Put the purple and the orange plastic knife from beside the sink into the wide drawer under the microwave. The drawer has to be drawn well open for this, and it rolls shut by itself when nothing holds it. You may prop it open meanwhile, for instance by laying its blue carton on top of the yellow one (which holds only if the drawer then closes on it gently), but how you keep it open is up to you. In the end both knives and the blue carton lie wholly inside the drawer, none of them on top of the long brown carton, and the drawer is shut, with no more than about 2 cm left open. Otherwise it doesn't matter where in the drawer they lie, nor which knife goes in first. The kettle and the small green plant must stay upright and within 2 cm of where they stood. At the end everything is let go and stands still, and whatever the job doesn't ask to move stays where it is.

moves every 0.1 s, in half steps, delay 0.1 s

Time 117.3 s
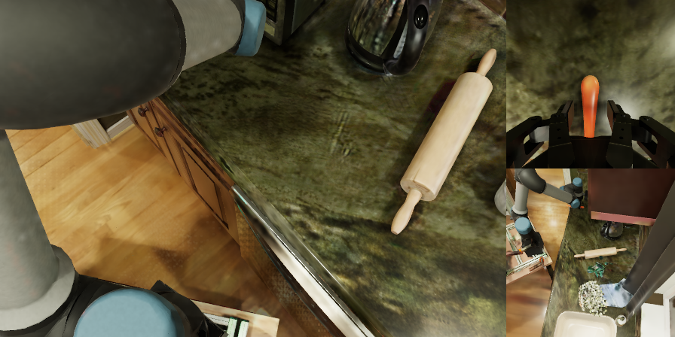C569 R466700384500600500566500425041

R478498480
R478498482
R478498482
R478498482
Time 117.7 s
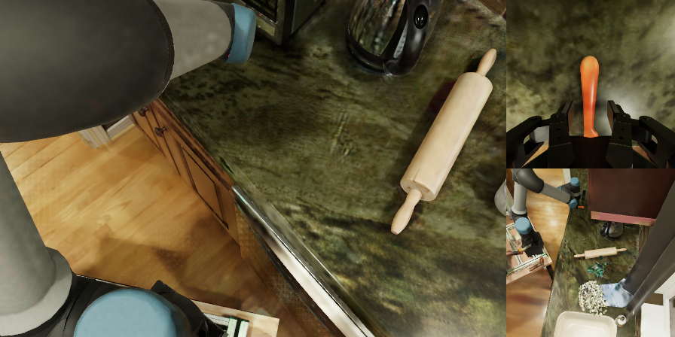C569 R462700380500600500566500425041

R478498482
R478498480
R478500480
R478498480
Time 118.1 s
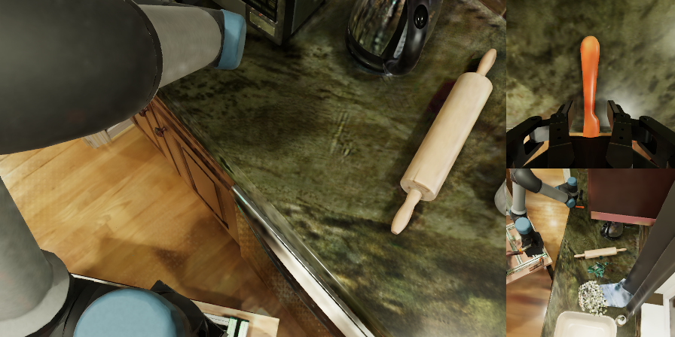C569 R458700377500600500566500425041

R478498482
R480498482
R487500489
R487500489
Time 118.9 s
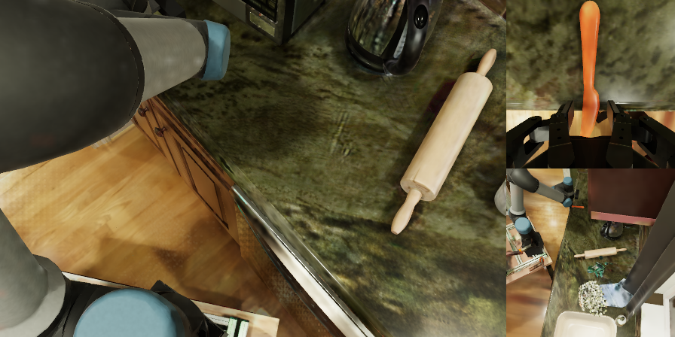C569 R452700371500600500566500425041

R489498489
R491498491
R491498491
R491500493
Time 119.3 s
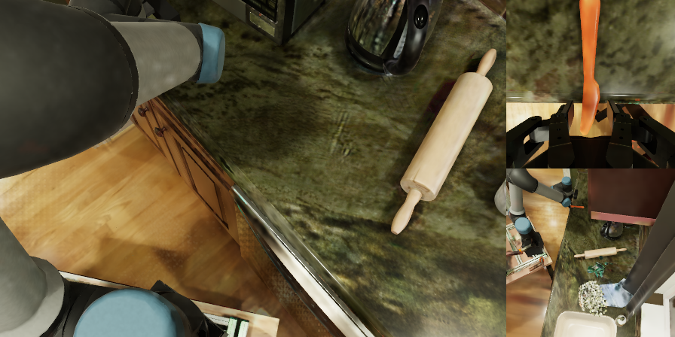C569 R450700369500600500566500425041

R493500493
R495500493
R495498493
R494498495
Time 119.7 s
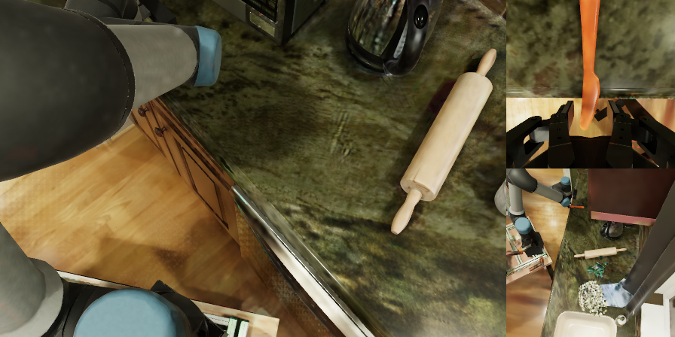C569 R448700368500600500566500425041

R494498497
R496500496
R496500496
R496500496
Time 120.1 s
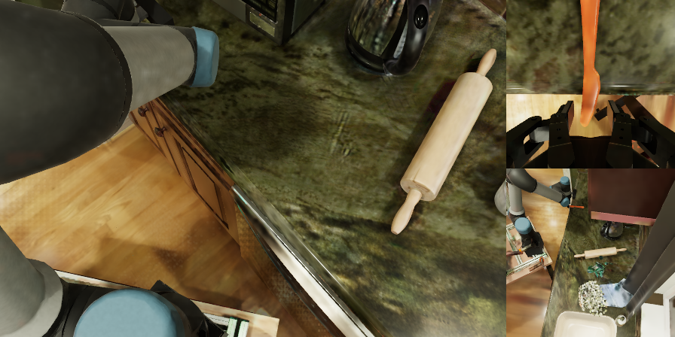C569 R447700367500600500566500425041

R496498498
R496498498
R496498496
R496500496
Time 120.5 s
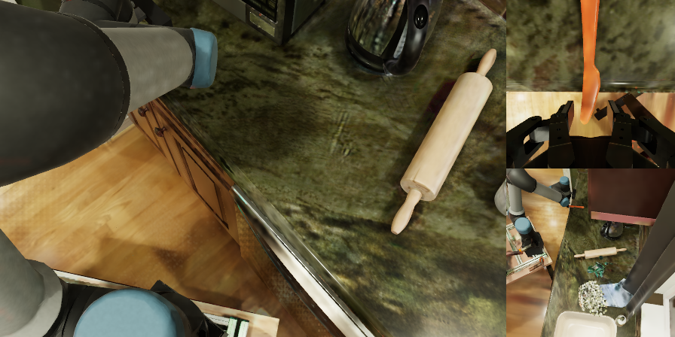C569 R447700367500600500566500425041

R496500496
R496500498
R496500496
R496500496
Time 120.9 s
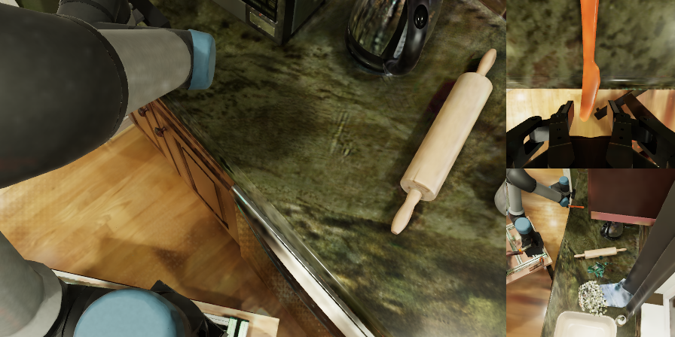C569 R446700366500600500566500425041

hold
hold
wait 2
R498500504489500489500
R495500506478500476500
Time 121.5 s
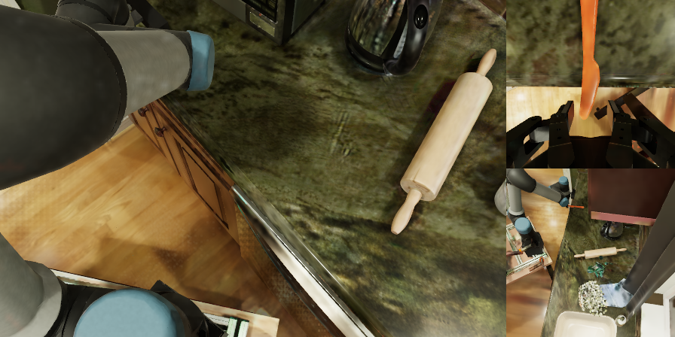C569 R446700365501600499566499425041

R495500506469500467500
R498502504469498467500
R500504502471498467500
R500508502471498467500
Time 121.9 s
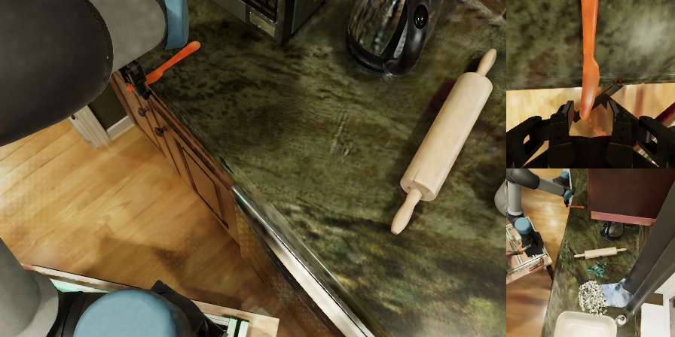C569 R445700366520596482564473428041

R502510500471498467500
R502510502469498467500
R504510500471498469500
R504510500469498469500
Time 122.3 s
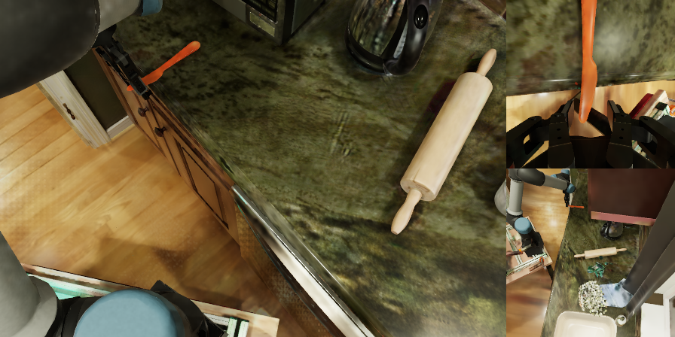C569 R445701366540585465556447436041

R504508498469496469500
R504508498469496467500
R504506496471496469500
R506506497471496469500
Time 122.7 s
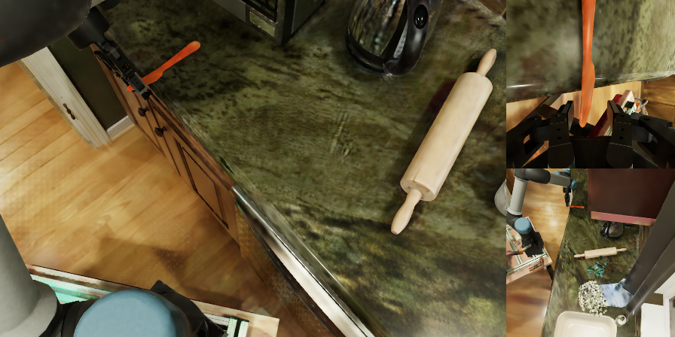C569 R446702365557566451544426450041

R506504499469494469500
R504502500469494469500
R502502500480496480460
R500502500491500493460
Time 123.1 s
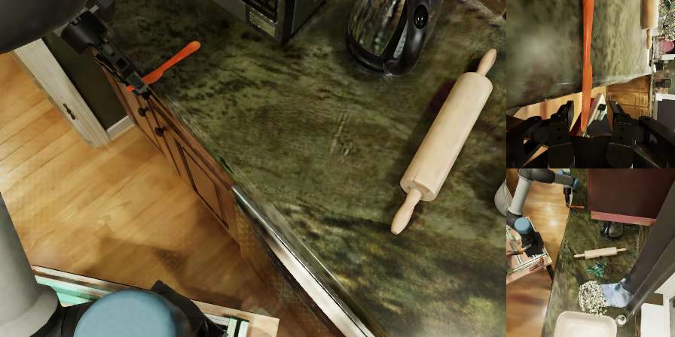C569 R447702364569544443530410467040

R500504502500500500460
R500502502500500500475
R502502502500500500489
R500502500
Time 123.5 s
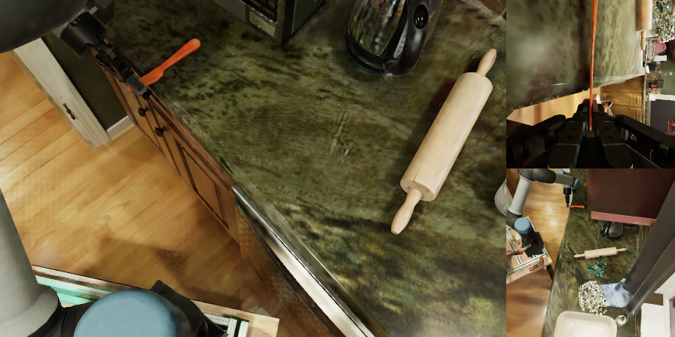C569 R447702364570542442528409468003

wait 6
R500490500
R500478500
R498474498
R494478497
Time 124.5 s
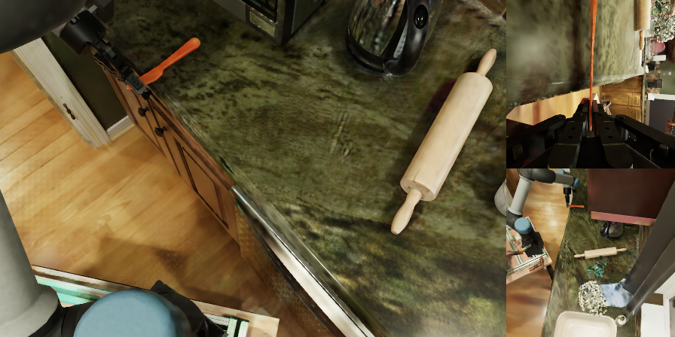C569 R447700364570542442528409469003

R494486497
R496492500
R498494502
R500496500
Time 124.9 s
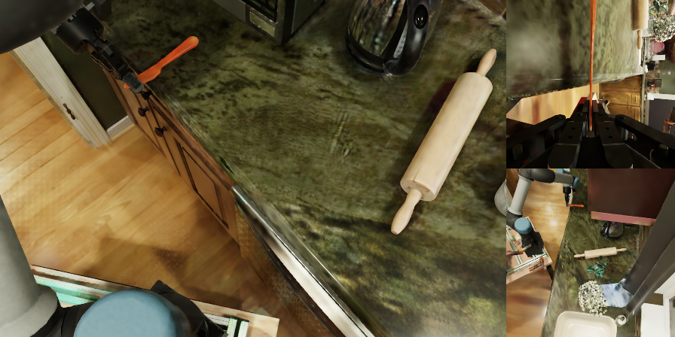C569 R447699364570542442528409469003

R500496500
R500496500
R500496502
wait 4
R496496498498498502497
R485490488495492508497
R470480477490484517497
R455472465485476525497
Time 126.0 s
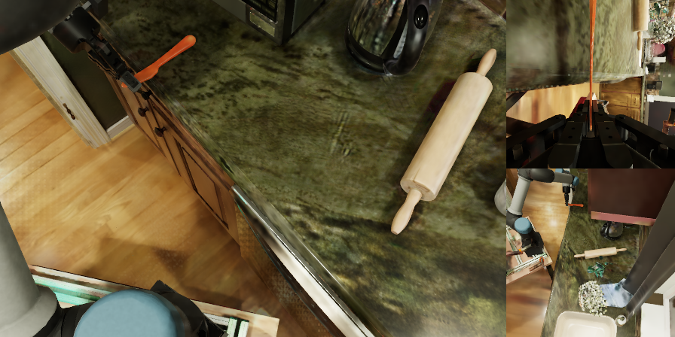C569 R444696362570544444534410472003

R446464456481470532497
R443462446478464536497
R442460438476460538497
R443464434474456536497
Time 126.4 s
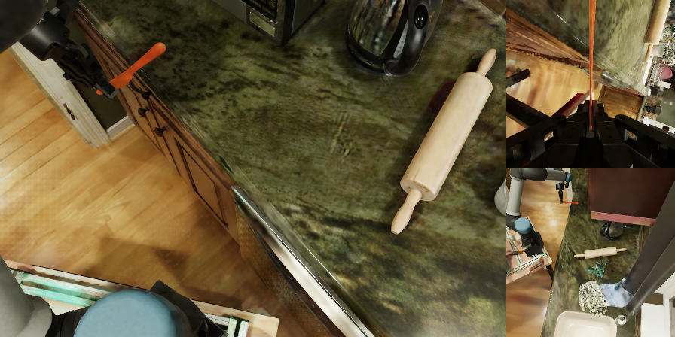C569 R435690355571551452553416490003

R447466434474456534497
R454472437477460530497
R464476444479466526497
R475484455484472518497
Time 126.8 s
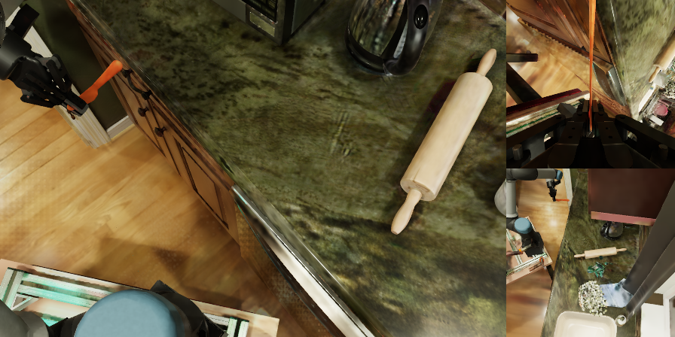C569 R426684343571559463568429518003

R485492472491482513497
R493498487495492506497
R498502496
R500502496
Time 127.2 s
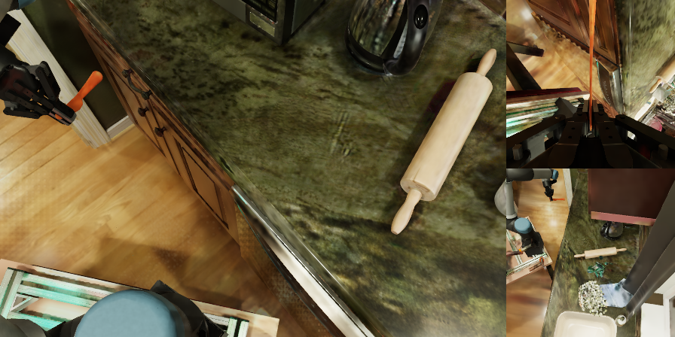C569 R423682339570563467571436529003

hold
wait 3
R504508502498498502497
R515522514495492508497
R531538527491486513497
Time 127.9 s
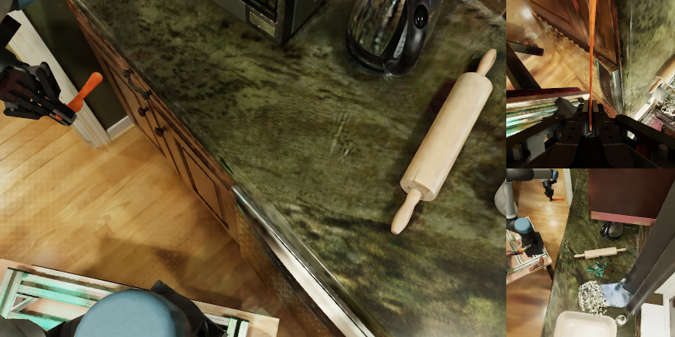C569 R424683339570563467571437531003

R548552539486480519497
R558558544484476520497
R562560545484474522497
R560552538486476519497
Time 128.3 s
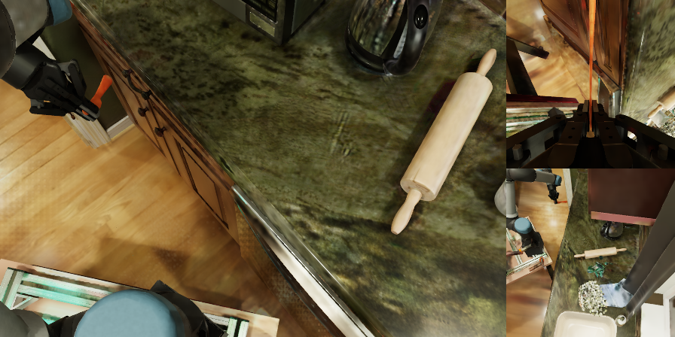C569 R432692346566569470573449545003

R551540529488480515497
R536526518493488509497
R517512508496494504497
R508506501
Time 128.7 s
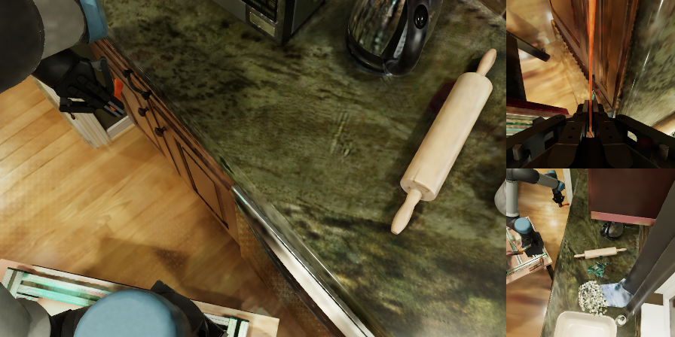C569 R439698351563573474571458556003

R504502500
hold
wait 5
R506508505
R511514511
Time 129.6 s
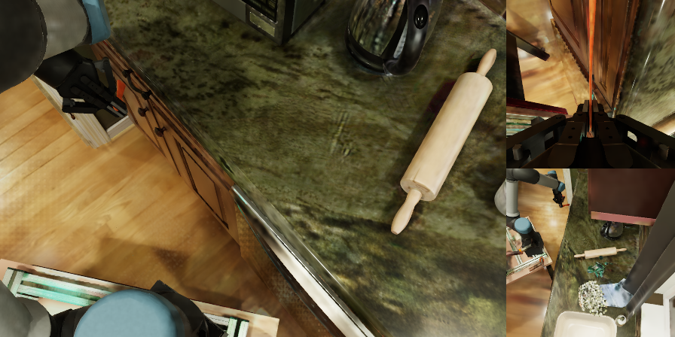C569 R440699351564572473571458557003

R515520514
R515520514
R515520514
R513520513
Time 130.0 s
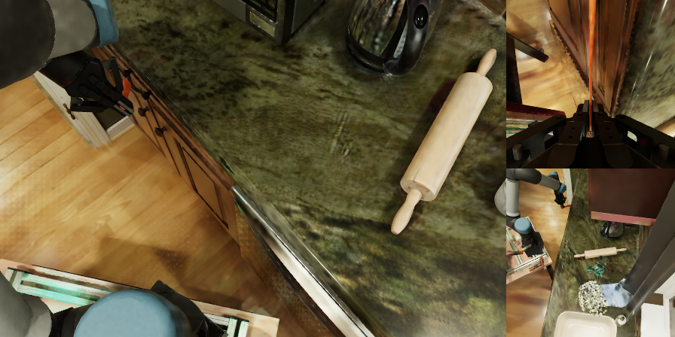C569 R443702353564572473571458557003

R509514509
R507512509
R509510509
R509512509
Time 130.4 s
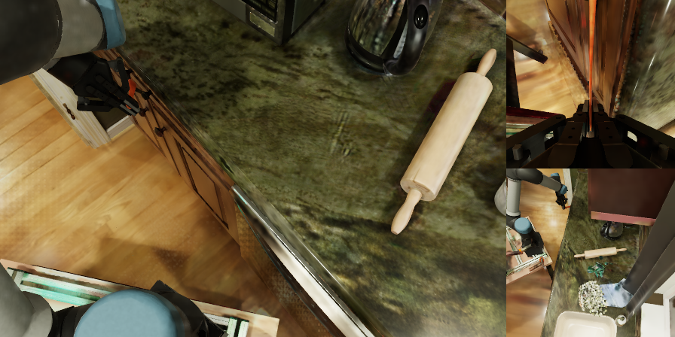C569 R445705355564572473571459557003

R507514507
R503514506
R501514506
R502512504
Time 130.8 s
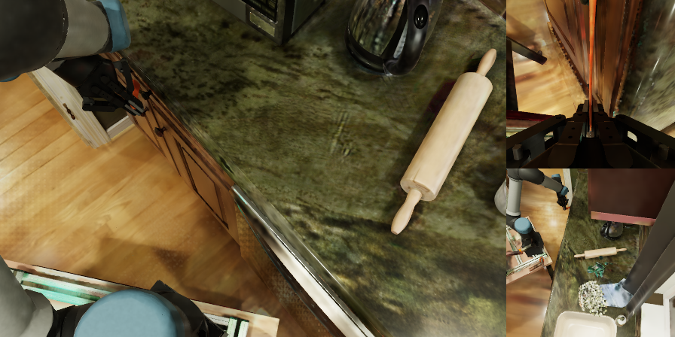C569 R446708356564572473571459557003

R502512504
R500510502
R500510502
R500508502
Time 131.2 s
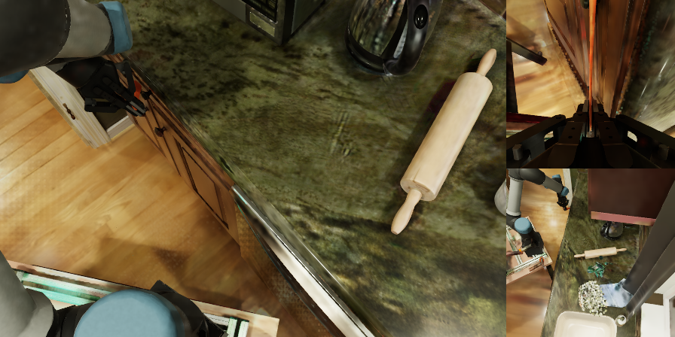C569 R446710357564572473571459557003

R500508502
R500508502
R500506502
R500506502
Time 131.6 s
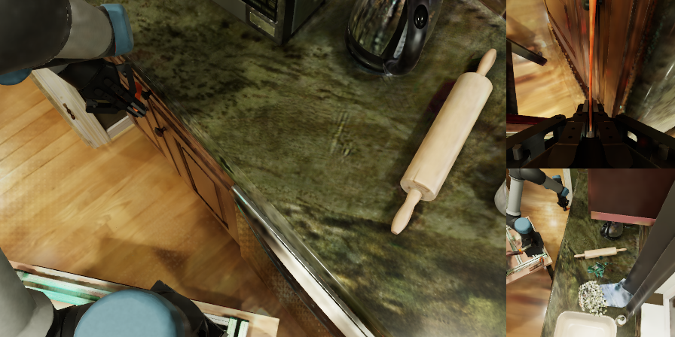C569 R446711357564572473571459557003

R498504502
R498506502
R500504502
R500506502
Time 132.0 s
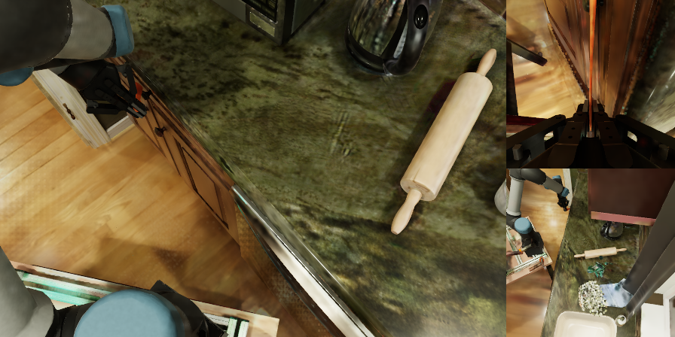C569 R446712357564572473571459557003

R498506502
R498506502
R498506502
R498506500
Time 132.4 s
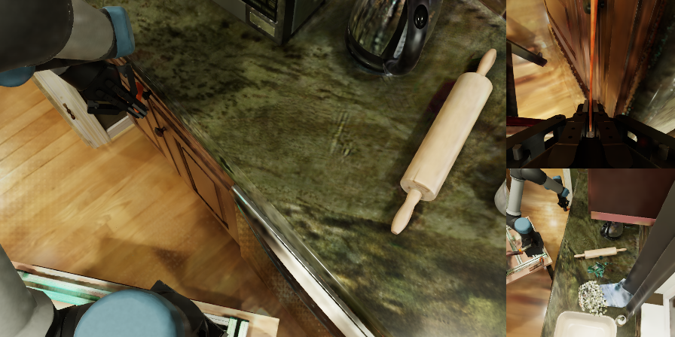C569 R446713357564572473571458557003

R498506500
R498504500
hold
hold
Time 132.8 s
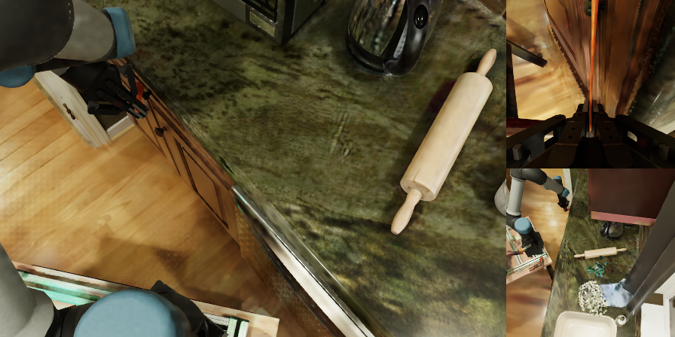C569 R446714358564572473571458557003

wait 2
R498502498
R496502496
R491500493
R487500489
R482500484
R478500480
R474498477
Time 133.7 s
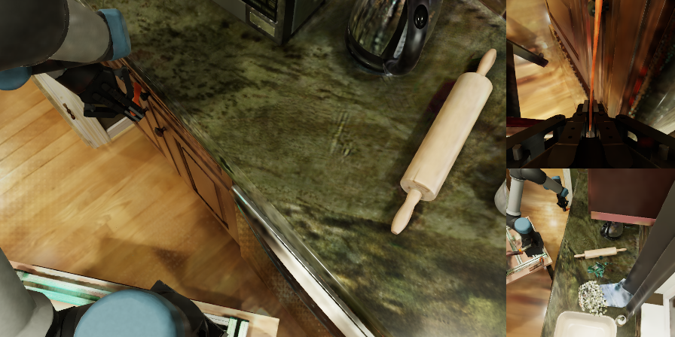C569 R443714356564572473571458557003

R474498477
R474494477496502504497
R474492479491504507497
R474490479489504509497
